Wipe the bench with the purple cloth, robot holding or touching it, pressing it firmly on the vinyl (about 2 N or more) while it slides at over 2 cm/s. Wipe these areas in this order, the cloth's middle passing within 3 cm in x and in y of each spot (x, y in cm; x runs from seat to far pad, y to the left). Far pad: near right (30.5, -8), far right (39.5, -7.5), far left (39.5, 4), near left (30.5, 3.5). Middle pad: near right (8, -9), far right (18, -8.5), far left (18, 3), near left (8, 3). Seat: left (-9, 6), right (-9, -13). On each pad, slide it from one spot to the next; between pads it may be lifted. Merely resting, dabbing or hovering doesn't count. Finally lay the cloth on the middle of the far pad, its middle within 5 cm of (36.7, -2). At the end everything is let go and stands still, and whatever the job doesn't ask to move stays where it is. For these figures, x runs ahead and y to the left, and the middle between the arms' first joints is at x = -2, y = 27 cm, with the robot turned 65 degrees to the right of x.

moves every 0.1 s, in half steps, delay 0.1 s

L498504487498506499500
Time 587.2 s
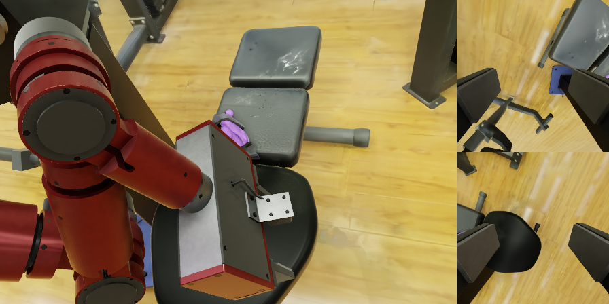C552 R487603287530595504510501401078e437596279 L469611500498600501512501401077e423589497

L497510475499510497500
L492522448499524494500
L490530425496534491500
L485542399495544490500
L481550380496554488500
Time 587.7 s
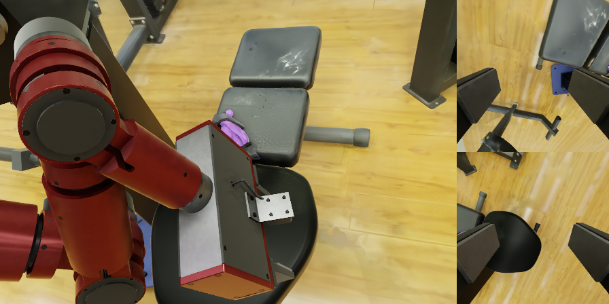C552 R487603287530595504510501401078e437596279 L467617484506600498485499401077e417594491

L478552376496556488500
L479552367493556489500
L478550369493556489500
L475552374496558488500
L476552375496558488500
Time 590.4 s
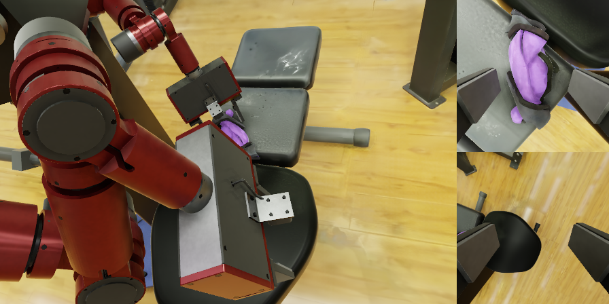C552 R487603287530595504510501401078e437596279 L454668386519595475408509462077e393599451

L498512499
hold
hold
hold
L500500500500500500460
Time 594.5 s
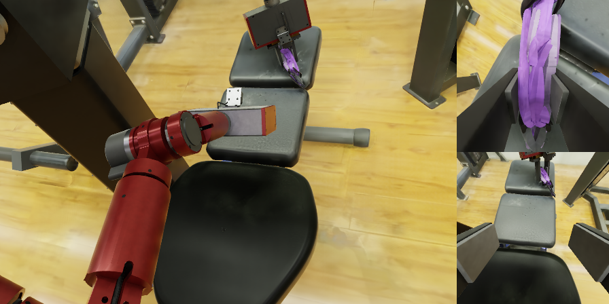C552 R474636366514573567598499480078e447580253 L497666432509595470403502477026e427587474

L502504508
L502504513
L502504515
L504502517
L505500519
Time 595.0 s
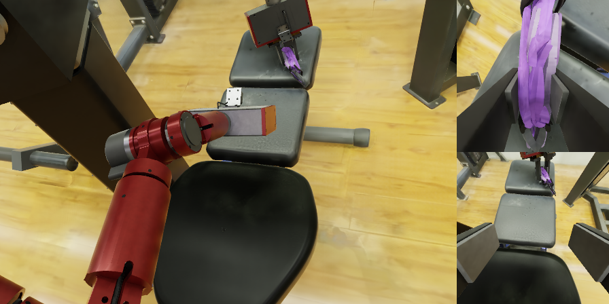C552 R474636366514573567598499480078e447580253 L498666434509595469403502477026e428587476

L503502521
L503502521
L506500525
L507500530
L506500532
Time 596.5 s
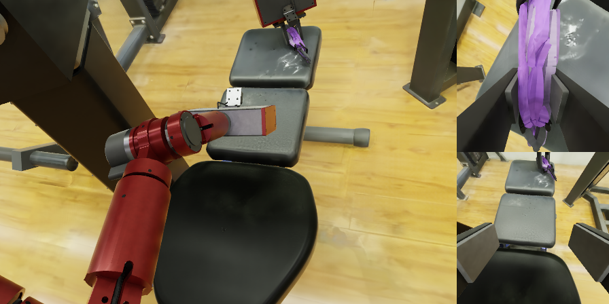C552 R474636366514573567598499480078e447580253 L503666452509595470403502477026e431584485

L497500524
L489502521
L481502519
L476504516
L472504511
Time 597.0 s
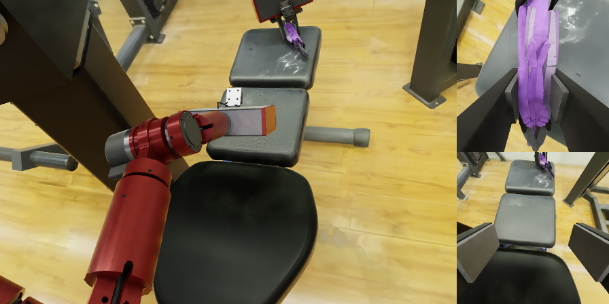C552 R474636366514573567598499480078e447580253 L500665457510595470403503478026e427587488

L470504510
L469506512
L469504512
L470504510
L470506510
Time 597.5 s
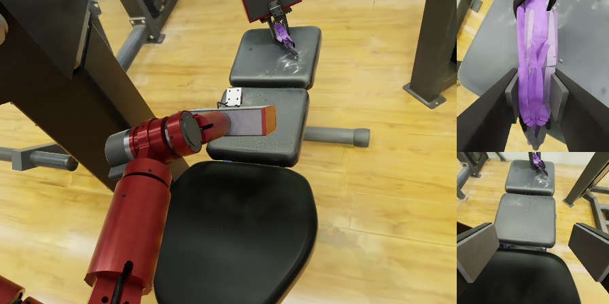C552 R474636366514573567598499480078e447580253 L493665459510595470403503478025e420593491

L476504509
L476504509
L472504511
L469504512
L469504512
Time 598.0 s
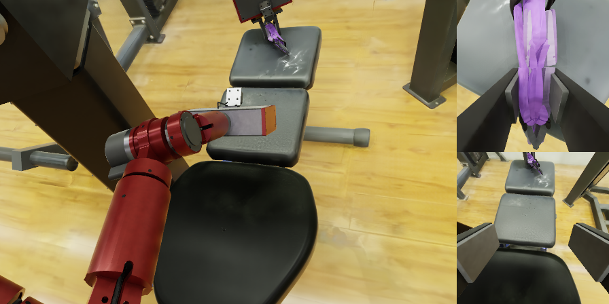C552 R474636366514573567598499480078e447580253 L487665461510595470403503478025e413596493

L470504510
L470504510
L468504510
L476504509
L478504505
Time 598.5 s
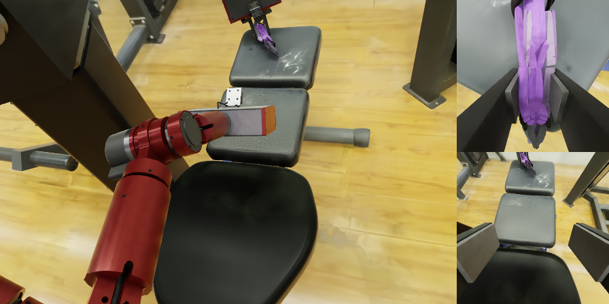C552 R474636366514573567598499480078e447580253 L481665464510595470403503478025e407599495

L476504501
L476504492
L482504484
L486504477
L487504471
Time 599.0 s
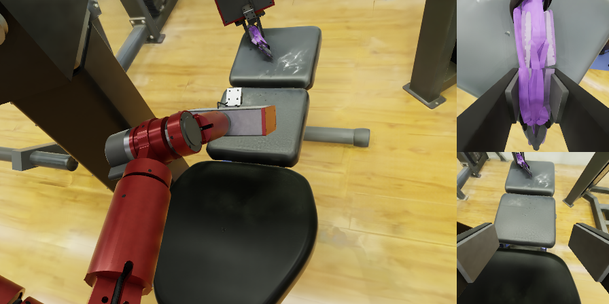C552 R474636366514573567598499480078e447580253 L476665462510595471403503477025e403601494

L488504469
L488502469
L487502471
L487502471
L491502476
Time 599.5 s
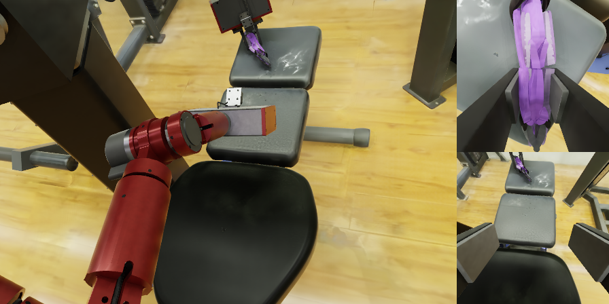C552 R474636366514573567598499480078e447580253 L474666455510595471403503477025e402602490

L491502476
L491502473
L489502472
L490502475
L490502478
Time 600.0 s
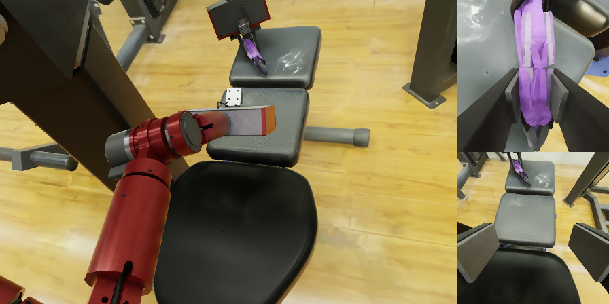C552 R474636366514573567598499480078e447580253 L472666448510595471403503477025e400603487

L492502479
L493502481
L493502484
L494502487
L494494487
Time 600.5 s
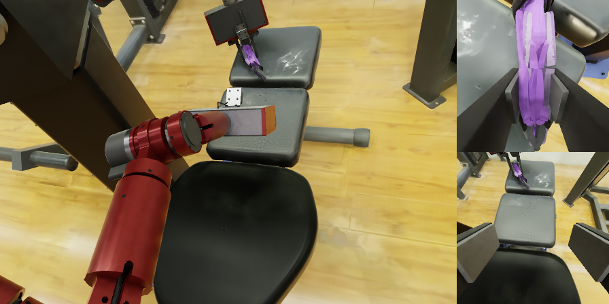C552 R474636366514573567598499480078e447580253 L471666444510595470403503477025e400603484

L496486488
L497474489
L500466493
L500480496
L501496498
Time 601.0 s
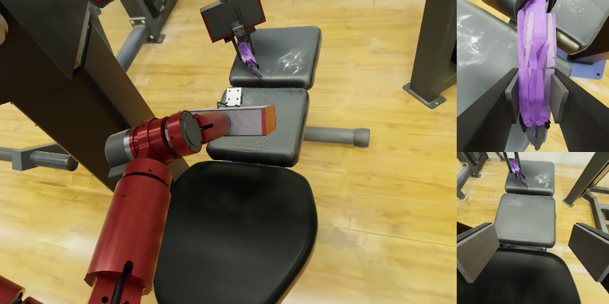C552 R474636366514573567598499480078e447580253 L470661442509595470403502477025e400603483

hold
L500502500
L500500500
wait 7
R501506510 L503500492
R502510523 L505498484
R503518552 L514492462500512500490
R506528574e534498570 L521490440502524501490
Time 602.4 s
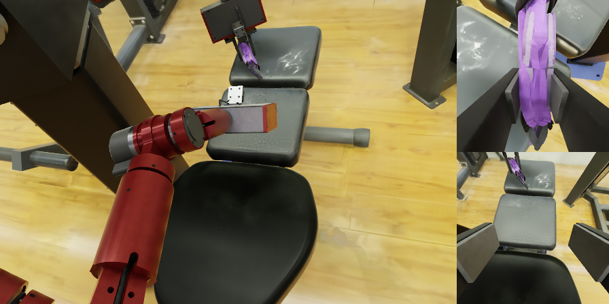C552 R475638371514573567598499480078e449581260 L471660438507595470402502481025e404601480

R506538596e537494591 L532492414502536501490
R510544605 L539494395502546501490
R506546600 L537492414503538499490
R506548589 L529492438501530498490
R507544565e509486581 L514496462502520501490
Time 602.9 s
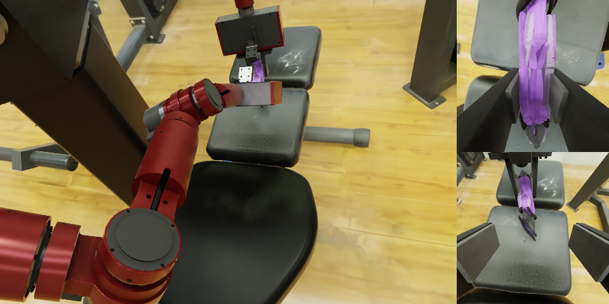C552 R478651396514573567598499480078e454581282 L479660416496596471401501515025e421592470

R504536547e512480564 L509494477503512499490
R506526528 L505498489501506498490
R503514518 L502498497
R500506507
R499502502
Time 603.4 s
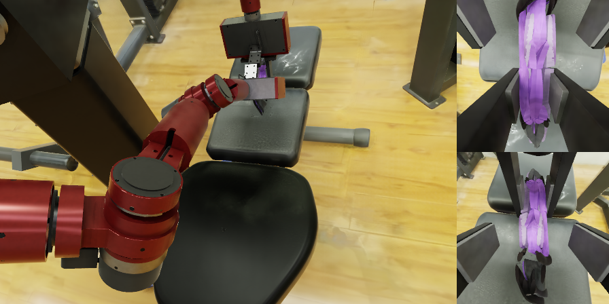C552 R478657404514573567598499480078e454579295 L480659413495596472402501520025e425588467

Re506492501
Re508492503
hold
hold
hold
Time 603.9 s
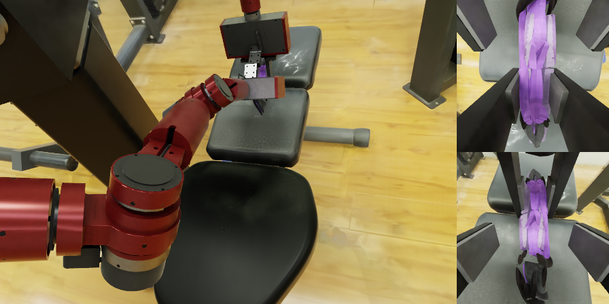C552 R478657404514573567598499480078e455579295 L480659413495596472402501520025e425588467

hold
hold
hold
R500500500500500500460
R500500500500500500460
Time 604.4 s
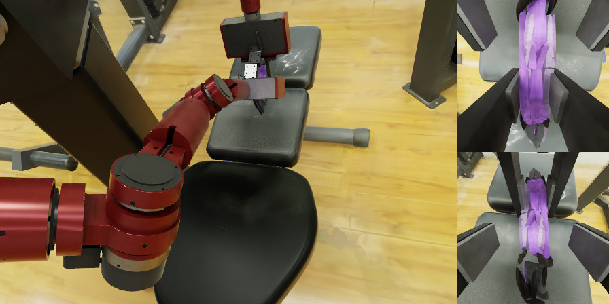C552 R478657404514573567598499480061e455578295 L480659413495596472402501520025e425588467

R500500500500500500460
R500500500500500500460
R500500500500500500470
R499498502500500500474
R499500502500500500474
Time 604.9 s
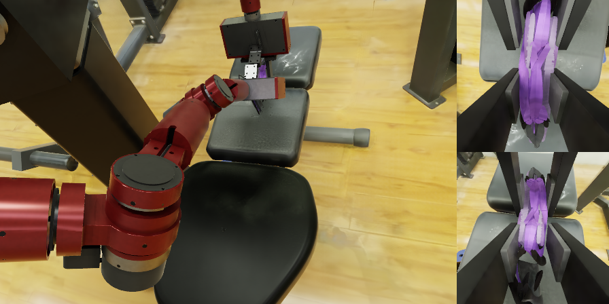C552 R478657404514573567598499480027e455578295 L480659413495596472402501520025e425588467

R500500500500500500474
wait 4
L500500500500500500540
L500498500500500500540
L502496501500500500540
L501494503500500500522
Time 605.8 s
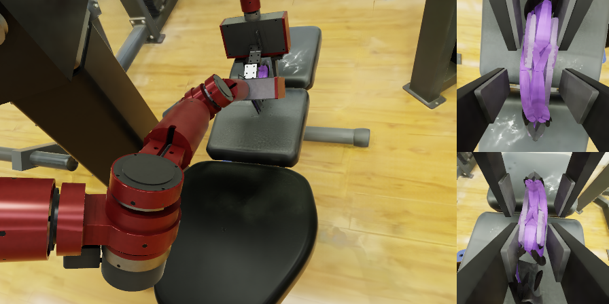C552 R478657404514573567598499480027e455578294 L480659413495596472402501520073e426588467

R502502489 L500486504500500500505
R501502479 L501480506
R503506453e510498454 L504472512
R507508432e511498434 L506462518
R514516398 L505462519
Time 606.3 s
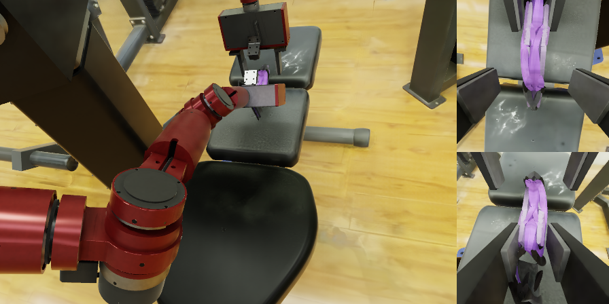C552 R479658395514573567598499481027e456579286 L480652415495596472402501521077e426588468

R513522376 L506464518
R513530392 L504474512
R509534416 L503484507
R505530447 L501494503
R503528464
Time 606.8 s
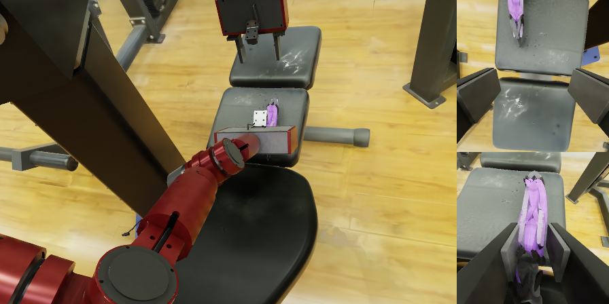C552 R481664372514573567598499480027e454580268 L481646418495596472402501521077e427588470

R501520479
R500516488
R500508496
R499504497
hold
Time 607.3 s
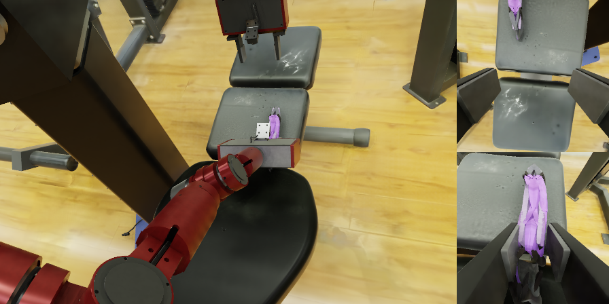C552 R481667369514573567598499480027e452581266 L481646418495596472402501520077e427588470

hold
R502502501
R501504503
R501504506
R502504508
R503502511
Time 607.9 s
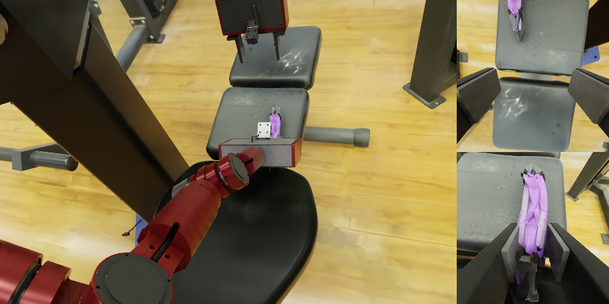C552 R482668370514573567598499480025e453581267 L481646418495596472402501520077e427588470

R502502513
R502500515500500500478
R502500515500500500479
R504500517500500500479
R506500518
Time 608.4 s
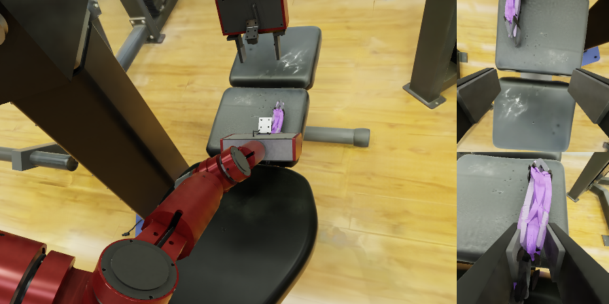C552 R483668374514573567598499480022e454581272 L481646418495596472402501520077e427588470

R505500522
R505498526
R506498528
R506498528
R506498528
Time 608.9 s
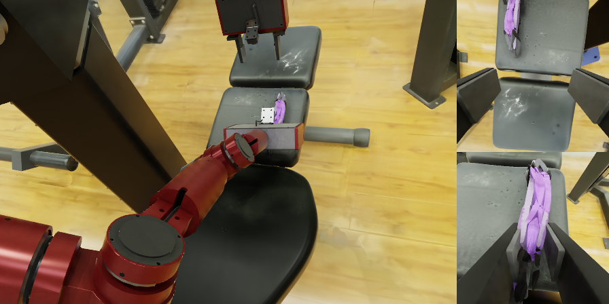C552 R485667380514573567598499480021e456580278 L481646418495596472402501520077e427588470

R506500525
R506498525
R506498528
R508498529
R506498528
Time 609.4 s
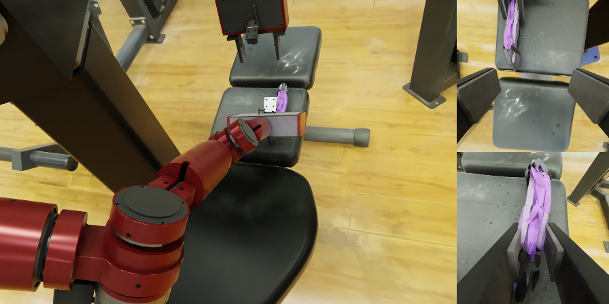C552 R487667387514573567598499480021e457578286 L481646418495596472402501520077e427588470

R506498528
R505500526
R501498524
R499498525
R490500520
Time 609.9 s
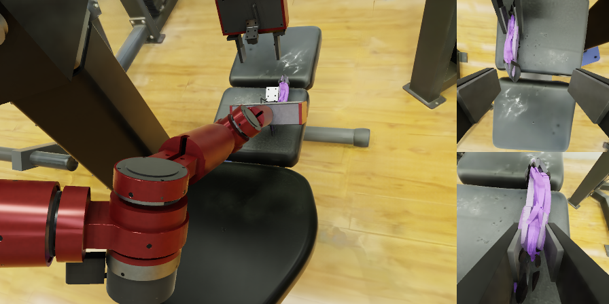C552 R488667394514573567598499480020e457576294 L481646418495596472402501520077e427588470

R482500517
R475500513
R470502510
R470502510
R470502510
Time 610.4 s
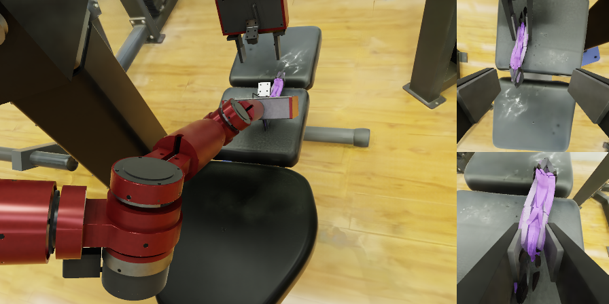C552 R483666398515573567598499480020e454579295 L481646418495596472402501520077e427588470

R469502509
R469502509
R469504509
R475504506
R475502506e494506499
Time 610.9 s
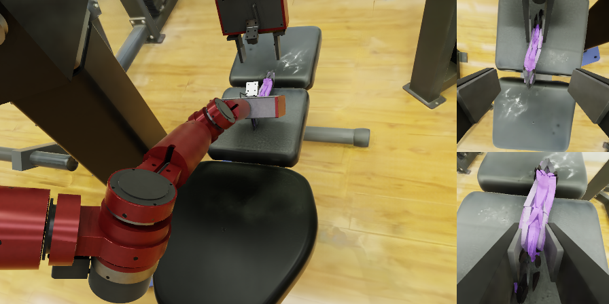C552 R476666400515573567598499480020e450584294 L481646418495596472402501520077e427588470

R473502509e493508500
R471502508
R469502509
R469502509
R469502509
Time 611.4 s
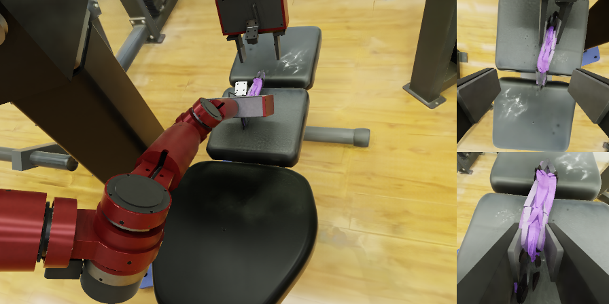C552 R469666402515573567598498480020e447586294 L481646418495596472402501520077e427588470

R469502509
R477502507
R477502502
R475502499
R477504491
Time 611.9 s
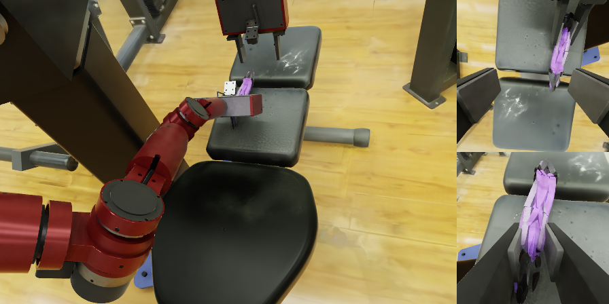C552 R463666404515572567598499480020e443589293 L481646418495596472402501520077e427588470

R483504482
R487506475
R489506472
R490506470
R492506471
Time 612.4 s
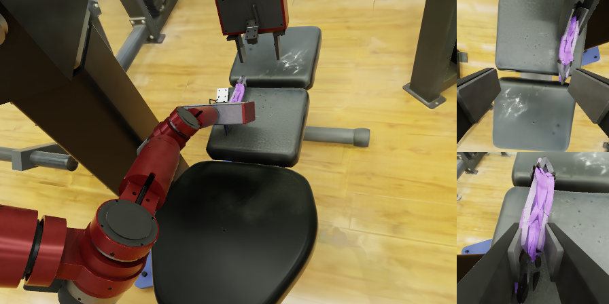C552 R459667398514572568598499481020e441592287 L481646418495596472402501520077e427588470

R492506471
R493506470
R491506469
R495506478
R495506478
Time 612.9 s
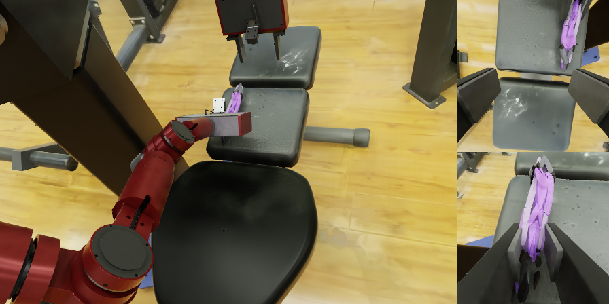C552 R457667392514572568598499480020e439593280 L481646418495596472402501520077e427588470

R492504474
R492506471
R492506471
R492506474
R493506477
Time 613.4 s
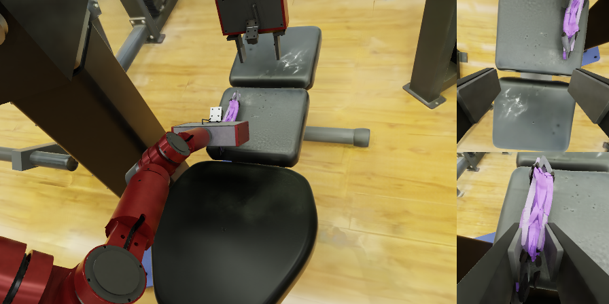C552 R455668386514572568598499480020e437594274 L481646418495596472402501520077e427588470

R495506478
R495504481
R494504482
R495504485
R497498486
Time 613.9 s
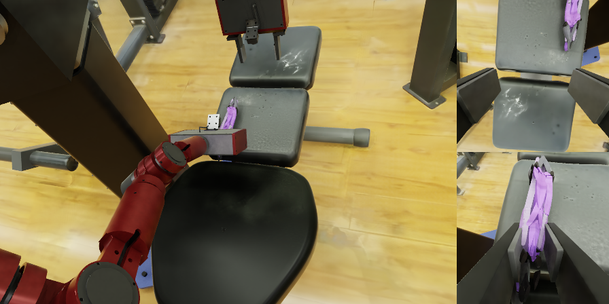C552 R453668381514572568598499480020e436594270 L481646418495596472402501520077e427588470

R497490486
R497478489
R500468493
R502480497
R501498498
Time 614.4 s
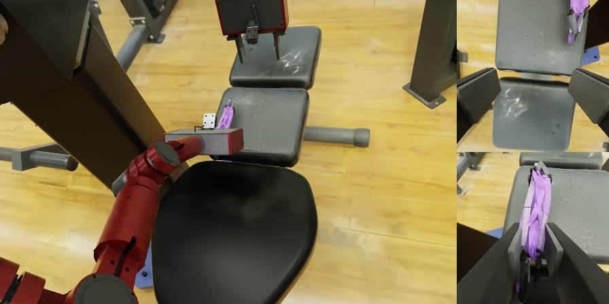C552 R453663379514573567598499480020e437593266 L481646418495596472402501520077e427588470

hold
R500504500
R500500500
R500500500
hold
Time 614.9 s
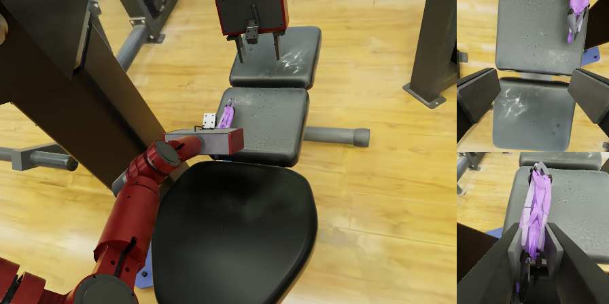C552 R453663379514573567598499480020e436592265 L481646418495596472402501520077e427588470

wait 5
R497498493
R493494489
R479492466497500501490
R465490446496500502490
R441496402492500505490
R420502368489500503490
